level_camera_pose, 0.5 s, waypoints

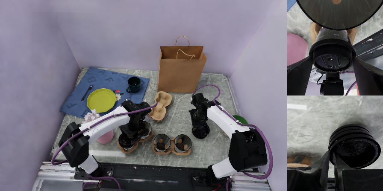R 298 875 366, 0 99 16, 100 -1 4, 9. L -77 820 291, 0 100 -1, 67 0 -74, 76. Camera 935, 0 83 56, 100 0 0
R574719342500599516600499504009 L481705323500600499567500426076

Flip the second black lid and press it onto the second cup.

R572708340493599512600507505007 L479701321498600497566499425087
